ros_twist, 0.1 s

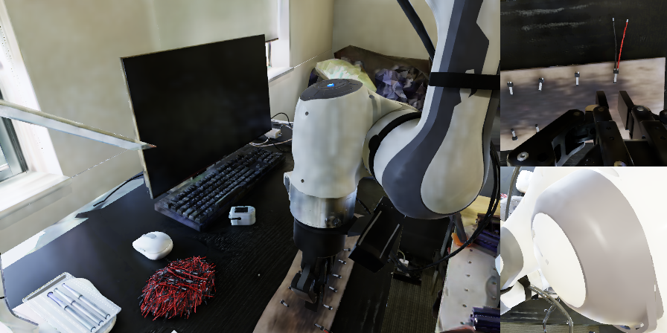R 308 218 54, 1 1 -100, 0 100 1, 17. Camera 158 611 497, 50 -75 -44, -84 -54 -5

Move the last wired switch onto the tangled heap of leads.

twist: {linear: {x: 0.007, y: 0.008, z: 0.002}, angular: {x: 0.00, y: 0.00, z: 0.00}}
gripper: {position: 0.017}
